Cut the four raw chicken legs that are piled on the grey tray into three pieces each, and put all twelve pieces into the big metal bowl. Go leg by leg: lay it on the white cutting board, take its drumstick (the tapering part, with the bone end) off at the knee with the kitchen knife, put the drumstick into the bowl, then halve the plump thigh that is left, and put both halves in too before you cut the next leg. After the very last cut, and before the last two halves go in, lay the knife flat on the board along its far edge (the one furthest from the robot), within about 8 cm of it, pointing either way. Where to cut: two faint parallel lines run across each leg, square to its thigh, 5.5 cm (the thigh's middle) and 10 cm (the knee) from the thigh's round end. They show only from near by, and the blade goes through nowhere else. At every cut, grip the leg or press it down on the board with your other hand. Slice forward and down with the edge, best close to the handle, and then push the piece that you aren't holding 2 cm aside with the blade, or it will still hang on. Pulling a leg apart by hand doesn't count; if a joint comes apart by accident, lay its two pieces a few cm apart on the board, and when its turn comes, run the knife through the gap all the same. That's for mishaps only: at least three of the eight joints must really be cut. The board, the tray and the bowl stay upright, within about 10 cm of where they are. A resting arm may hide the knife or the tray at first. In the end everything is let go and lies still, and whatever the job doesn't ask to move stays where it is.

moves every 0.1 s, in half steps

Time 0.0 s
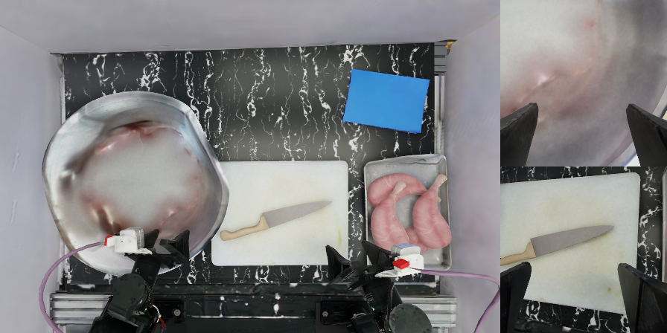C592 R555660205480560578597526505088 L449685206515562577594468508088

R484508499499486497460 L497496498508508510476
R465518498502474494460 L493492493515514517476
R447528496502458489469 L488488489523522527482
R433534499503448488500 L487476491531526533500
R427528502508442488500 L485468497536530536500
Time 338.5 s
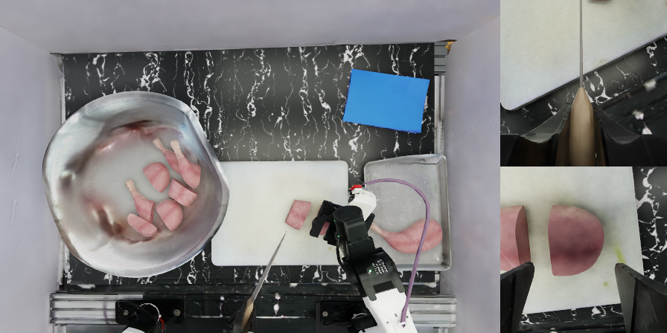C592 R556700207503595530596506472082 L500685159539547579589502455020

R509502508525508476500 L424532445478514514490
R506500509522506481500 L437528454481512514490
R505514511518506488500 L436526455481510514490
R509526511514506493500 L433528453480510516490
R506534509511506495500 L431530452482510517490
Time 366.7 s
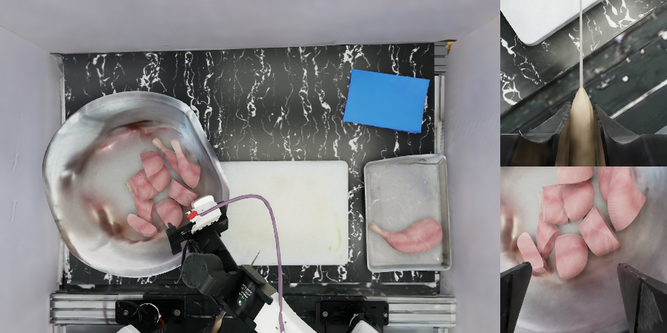C592 R462676218445553565583541537087 L479690146541564565584502445020

R615526497489534488500
R599524499492530487500
R600524497492530487500
R606530496490530486500
R621540491487532484500
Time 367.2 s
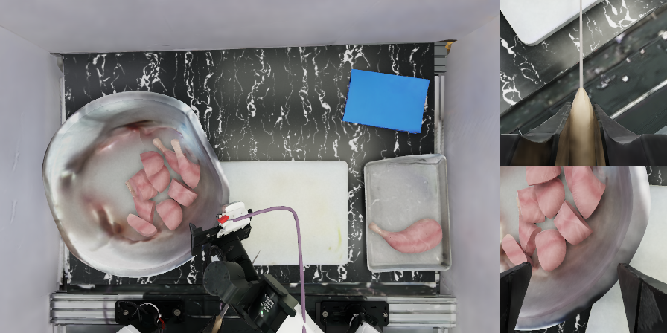C592 R477676217455556570588542523087 L479690146541564565584502445020

R604538495488528485500
R604534495488530485500
R606538491489530483500
R621546484486534481500
R607544487488528482500
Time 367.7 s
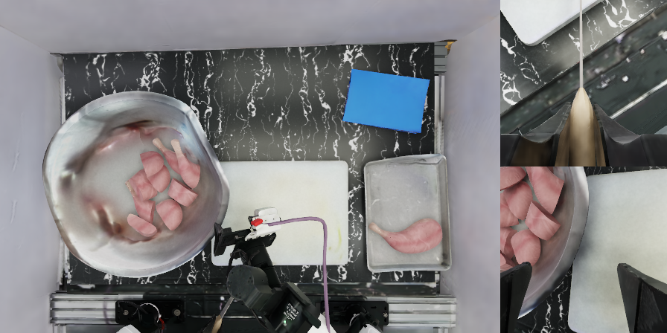C592 R492676215466560573591541509087 L479690146541564565584502445020

R609540488488530482500
R611542487486530481500
R624548484484534480500
R608546485486528481500
R609546484486528481500
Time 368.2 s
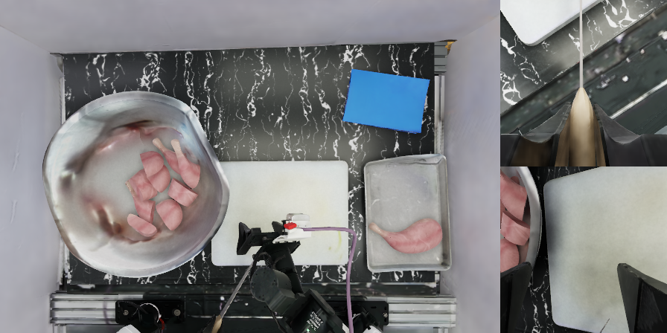C592 R507676213477563574591540494087 L479690146541564565584502445020

R611548480484530480500
R624552479483532479500
R607546480484528480500
R610546479484528480500
R612548476483528479500
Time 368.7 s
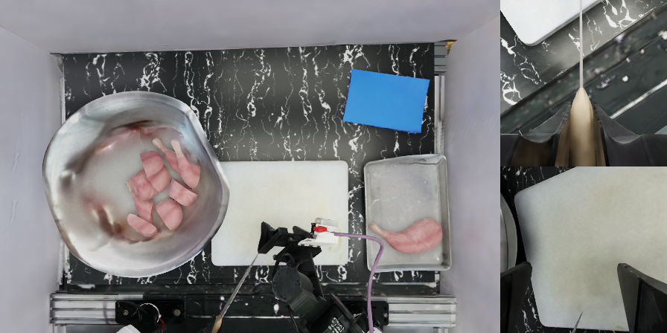C592 R521678212488567574590538480087 L479690146541564565584502445020

R626552473481532478500
R608548475483528479500
R607546472483528479500
R608548471481528478500
R625552467479530477500
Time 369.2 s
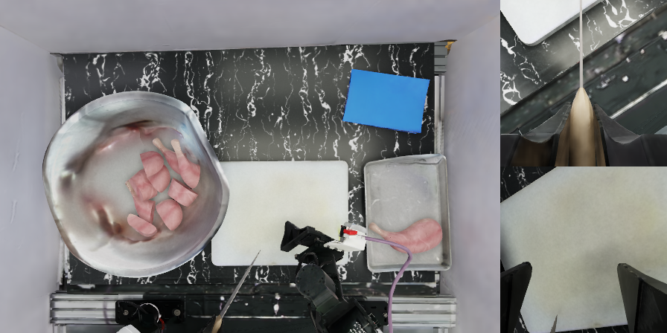C592 R536679210501570571587535465087 L479690146541564565584502445020

R608548471481526478500
R608548468480526480500
R607548465480526480500
R621552462477530480500
R602548462477524480500
